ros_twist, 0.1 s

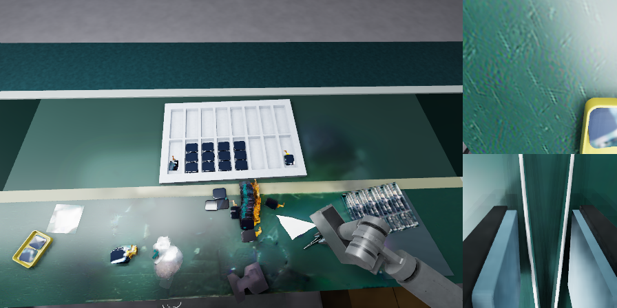R 389 -332 16, 0 0 -100, -89 -45 0, 16. L 342 709 119, 0 0 -100, 91 -41 0, 58. Camera 342 -12 770, 43 -4 -90, -3 -100 3

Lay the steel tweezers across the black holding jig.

right_twist: {linear: {x: 0.000, y: 0.000, z: 0.000}, angular: {x: 0.00, y: 0.00, z: 0.00}}
right_gripper: {position: 0.008}
left_twist: {linear: {x: 0.000, y: 0.000, z: 0.000}, angular: {x: 0.00, y: 0.00, z: 0.00}}
left_gripper: {position: 0.059}
